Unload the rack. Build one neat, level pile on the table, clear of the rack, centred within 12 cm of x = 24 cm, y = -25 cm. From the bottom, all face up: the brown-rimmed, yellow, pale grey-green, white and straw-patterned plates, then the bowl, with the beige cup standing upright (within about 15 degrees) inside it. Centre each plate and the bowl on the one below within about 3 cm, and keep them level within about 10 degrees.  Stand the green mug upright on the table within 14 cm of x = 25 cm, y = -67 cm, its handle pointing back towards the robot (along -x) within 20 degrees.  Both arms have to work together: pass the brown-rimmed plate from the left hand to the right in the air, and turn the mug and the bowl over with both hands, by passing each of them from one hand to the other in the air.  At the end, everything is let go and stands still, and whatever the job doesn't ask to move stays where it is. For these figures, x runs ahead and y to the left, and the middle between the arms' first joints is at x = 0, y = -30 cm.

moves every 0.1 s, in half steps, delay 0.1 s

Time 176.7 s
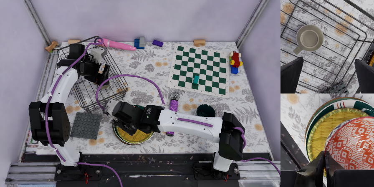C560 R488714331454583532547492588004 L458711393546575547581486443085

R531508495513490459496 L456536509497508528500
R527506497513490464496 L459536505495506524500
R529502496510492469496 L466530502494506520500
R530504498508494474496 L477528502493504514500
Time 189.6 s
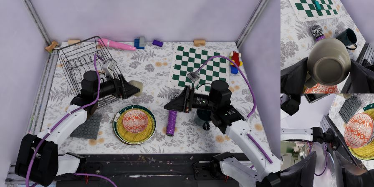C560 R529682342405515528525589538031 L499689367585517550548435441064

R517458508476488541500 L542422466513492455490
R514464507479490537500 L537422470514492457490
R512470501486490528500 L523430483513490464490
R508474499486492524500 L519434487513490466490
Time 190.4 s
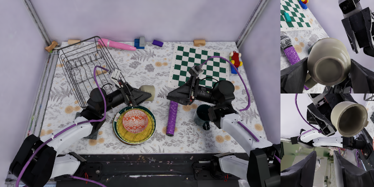C560 R531673349404493526497598518031 L511681356586493551530426439064

R506498499492498512500 L504460498508492479490
R505498502493500510500 L504466498507492482490
R504500505490500511500 L505470498505492482490
R502502510490502511500 L507472497505494482490
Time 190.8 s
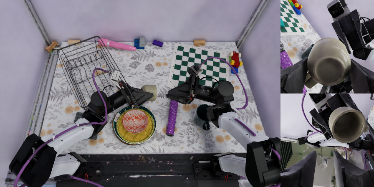C560 R531671350404489525492599513031 L513678355585486551525426438064

R503502507491502510500 L503474501504494485490
R505504502496502506500 L500476504505494487490
R507502497 L494478507504492489490
R507506495 L494480507505494491490
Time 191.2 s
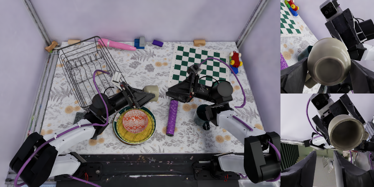C560 R530671352404486526488599508031 L514677354584483552523425438064

R507506495 L495482504505494491490
R507508495 L495484504506496493490
R505508496 L495486504504496494490
R503506497 L497490503
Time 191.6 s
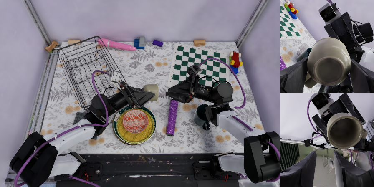C560 R531671352404486526488599509031 L514676354583480553522425438064

L499494503
hold
hold
hold
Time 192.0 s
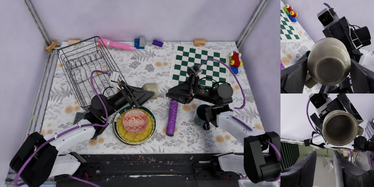C560 R531672351404486526488599509031 L514674354582479553522425437064

hold
R489496505499502503500
R476494510
R461490515
R452490519
R459488520
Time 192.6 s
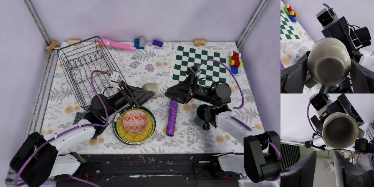C560 R528671352405485527487599508031 L514674354582479553522425437064

R464486522
R469488520
R468490516
R470492516
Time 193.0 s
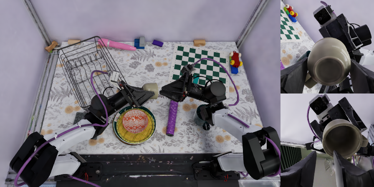C560 R524671353405484527486599507031 L514674355582479553522425437064

R472492515
R472490515
R471490513
R474490511
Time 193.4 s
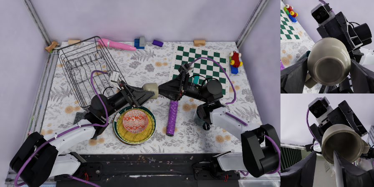C560 R521670355405485528486599507031 L514674355582479553522425437064

R480492509
R484492507
R485492506
R487492506
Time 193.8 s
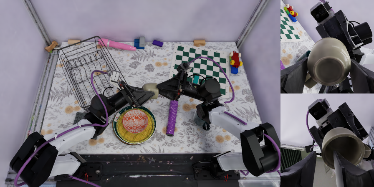C560 R520670355405485529486599507031 L514675355582479554522425437064

R486492504
R486494504
R490494502
R495498502
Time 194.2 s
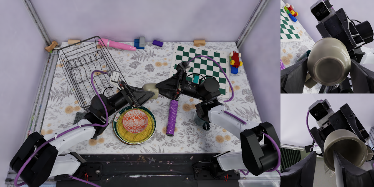C560 R518669356405485528486599508031 L514675355582479554522425438064

hold
R500500500500502500469
R500500500500502500469
R499500498500500500480
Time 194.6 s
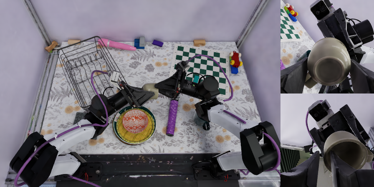C560 R518669356405485528487599508013 L514675355582479554522425437064

R501498497503502501494
R502498499503502501494
R502498499503502501494
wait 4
L500500500500500500522
L500500500500500500522
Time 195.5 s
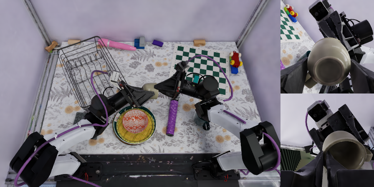C560 R518670356405486528487599507006 L514675355582479554522425437064

L500500500500500500521
R503498497
R501496493
R501494493
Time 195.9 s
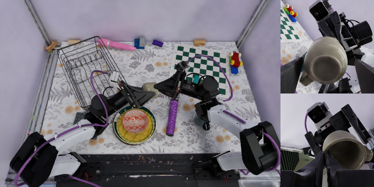C560 R518670357406486530488599509006 L514674355582479554521425438085

R501492493
R501494493 L488504492
R500496496 L476508484
R500498496 L457514473
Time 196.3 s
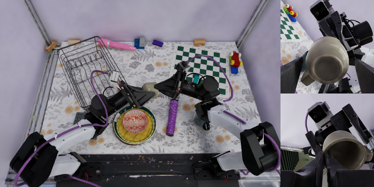C560 R518669357406485530487599510006 L514674354582478553521425437085

L442524462
R485520491500498491495 L429536463494494507500
R469536483502498484495 L426542467490492513500
R451558478504498470495 L428548479484488518500
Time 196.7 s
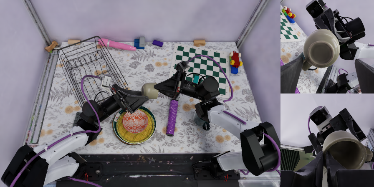C560 R517670355405485528487599509006 L506672348581475553520427435085

R442576477505502461495 L431560491480484524500
R451574489505506461495 L447572504476486526500
R451574493507508456495 L443588510472484530500
R450572496511508451495 L432590515471480533500
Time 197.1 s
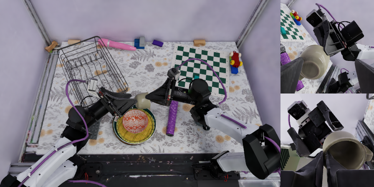C560 R509679349403499524501600510006 L495670345578477558527428436085

R449562494514506448495 L416590517470476535500
R456556493515504445495 L410582518470476537500
R472544501513504455495 L432564510476484530500
R479542503511504456495 L433552512478486529500
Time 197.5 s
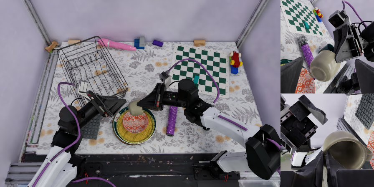C560 R501686346405518525522596514006 L483678348571493570544427448085

R483544501509504455495 L432552515478486529500
R481540497507502457495 L428544514480484529500
R481538497509500455495 L419532520482482530500
R484540498508500453495 L421528519482484530500
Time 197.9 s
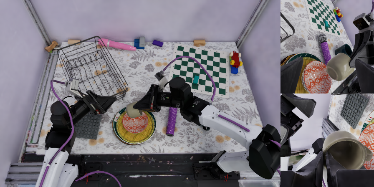C560 R498689345410533527538590518006 L472682352563507578558429459085

R487540499506500454495 L426530521482486528500
R488538499506500454495 L425528524480486529500
R490538498507500451495 L426524521481486530500
R493536499506500454495 L428514521484486529500
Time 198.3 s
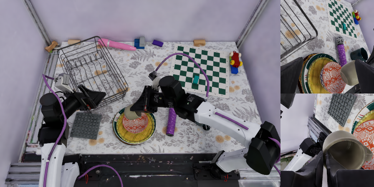C560 R495692343417548529554582521006 L460682356552519583570435471085

R494536496508498448495 L425512513486486528500
R496538495508498444495 L422516506485486526500
R498540495508498440495 L443518499488490518500
R499544494509498435495 L469520494490498511500
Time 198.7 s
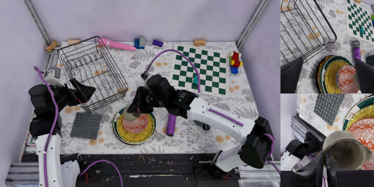C560 R492694342428562530569569524006 L448681360541529587581444481085

R508550492508498433495 L493520490491504504500
R515554494509498431495 L500516489495504502500
R522558495508498429495 L498510495
R526558495508500429495 L498508495
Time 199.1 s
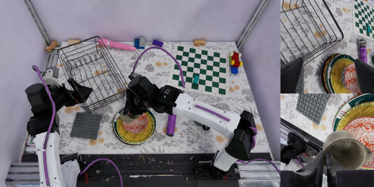C560 R488697341444576533583549528006 L446682360539532586582446483085

R530558498509500426495 L498506496
R535558495509498426495 L498506496
R540558498509498426495
R548556499507498431495
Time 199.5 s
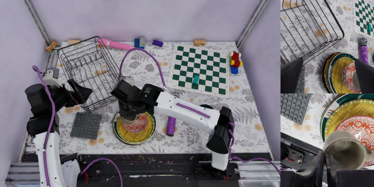C560 R485702340465587536592525530006 L445683359540533586583446483085

R550548500506498438495
R550540500505498452495
R548532499504498465495
R541528499503498472495
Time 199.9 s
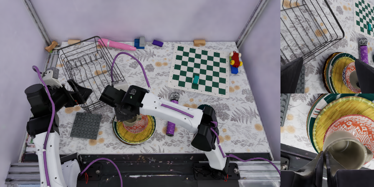C560 R487708340482591538595506530006 L445683359540533586583446483085

R537532499501498478495
R534534498501498478495
R532532499500498480495
R527520501502496484495
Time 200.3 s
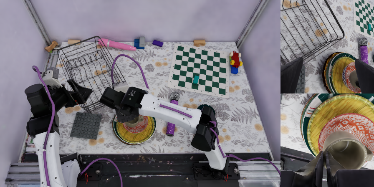C560 R488711340486592538595503530006 L445683359540533586583446483085

R522512501502496486495
R524510500502496484495
R526508499502496484495
R527508501502496484495
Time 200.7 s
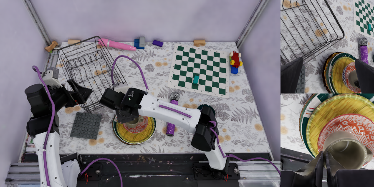C560 R488712340486592538595502530006 L445683359540533586583446483085

R526508499502498484495
R522508499501498487495
R516508497500500489495
R508506499
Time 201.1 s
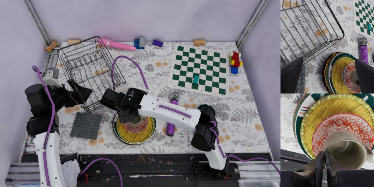C560 R491712340490592539595497531006 L445683359540533586583446483085

R502506499
R496504500
R494502501
R494498501
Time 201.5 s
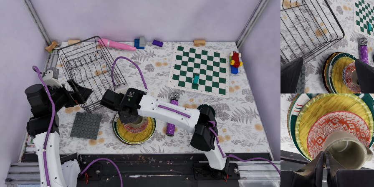C560 R492713340493592538595494531006 L445683359540533585583446483085

R494494501
R495494502
R496494502
hold
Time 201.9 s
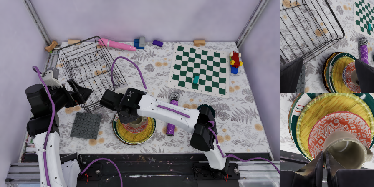C560 R492713340493592538595495531006 L445683359540534585583446483085

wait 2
R498508501501498502495
R497514503503496501495
R495524504504496500495
R499530503504496498495
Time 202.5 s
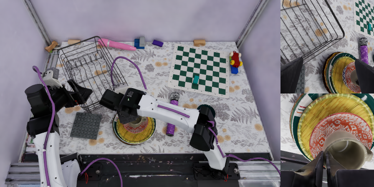C560 R491713340492592539595495531006 L445683359540534585583446483085

R501526502
R501522502
R501520502
R501522502
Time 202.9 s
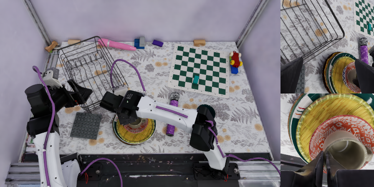C560 R491717341492592539595495532006 L445683359540534585583446483085

R503522501
R503522501
R503516501
R503510501
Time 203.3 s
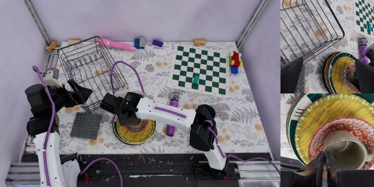C560 R491720341492592539595494532006 L445683359540534585583446483085

R503504501
R504504500
R504504500
R506504499
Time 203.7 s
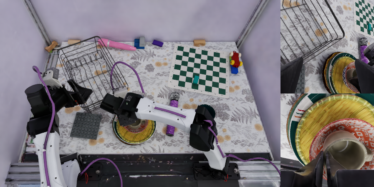C560 R491720341492592539595495532006 L445683359540534585583446483085

R505502498
R505502498
R505500496
R503500497
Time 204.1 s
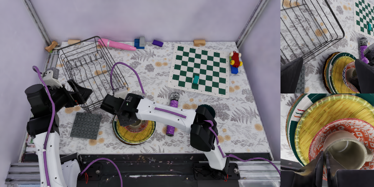C560 R491720341491591541594494533006 L445683359540534585583446483085

R503502497
R503502497
R503502497
R503500497498498501514
R503502497498498501514
R503500497497500499513
